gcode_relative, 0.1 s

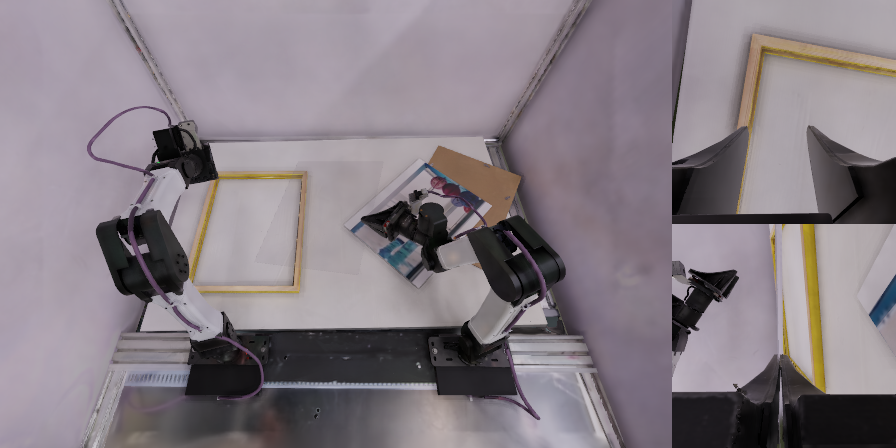R 336 -55 115, 62 75 -22, -10 -20 -97, 1. L 470 419 160, 75 12 -65, 18 -98 3, 49. Camera -120 10 856, 51 3 -86, 1 -100 -3

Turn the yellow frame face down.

T1 G91 G1 X-3.4 Y23.0 Z-2.0 A0.1 B0.1 C2.1 S0.0
T2 G91 G1 X0.0 Y0.0 Z0.0 A0.0 B0.0 C0.0 S50.3
